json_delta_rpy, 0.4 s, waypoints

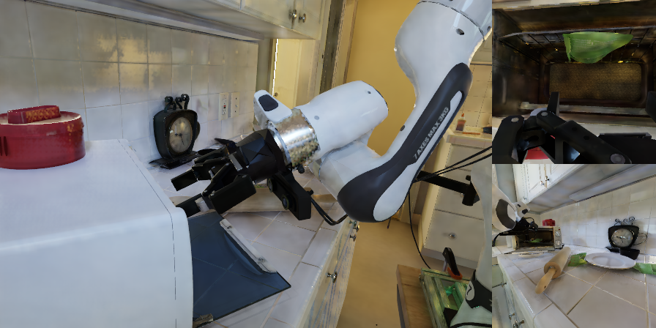R 549 274 159, 73 52 -44, -59 80 -4, 87. Camera 322 640 352, 30 -90 -30, -94 -33 6

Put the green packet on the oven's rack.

{"arm": {"position": {"x": 0.8, "y": 1.9, "z": -0.5}, "rotation": {"roll": 0.4, "pitch": 0.3, "yaw": -0.3}, "grip": 1.00}}
